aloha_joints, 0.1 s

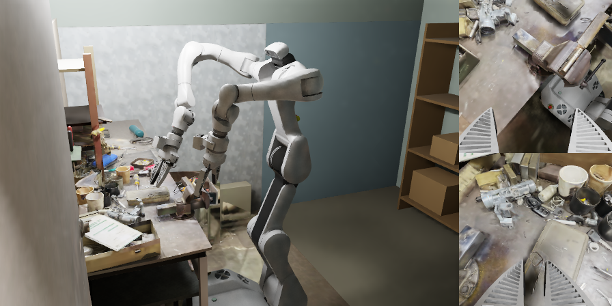R joints 44 -19 -146 -109 142 4 -29, 444 -14 92, 49 21 -85, 40 -92 1, 31. L joints -64 80 140 -126 -75 64 -17, 296 277 171, 17 -20 -97, -77 -64 -1, 119. Base. Camera 737 1708 863, -33 -88 -34, -94 35 0
[-1.110, 1.401, 2.447, -2.206, -1.301, 1.121, -0.291, 0.99, 0.762, -0.324, -2.546, -1.909, 2.482, 0.066, -0.510, 0.26, 0.000, 0.000, 0.000]

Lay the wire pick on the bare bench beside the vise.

[-1.110, 1.401, 2.447, -2.206, -1.301, 1.121, -0.291, 0.99, 0.783, -0.308, -2.571, -1.824, 2.415, -0.063, -0.374, 0.27, 0.000, 0.000, 0.000]
